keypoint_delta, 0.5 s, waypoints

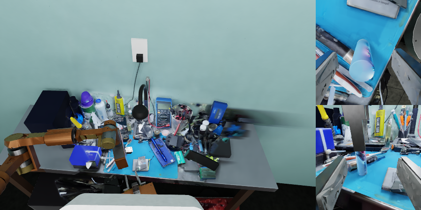R -105 897 387, -36 -2 93, 93 2 36, 40. L -150 887 464, 6 100 3, 29 1 -96, 42. Camera 960, 1 73 68, 100 -2 0

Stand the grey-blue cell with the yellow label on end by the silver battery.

R497499499501502500501502500 L490451500503501497500500505
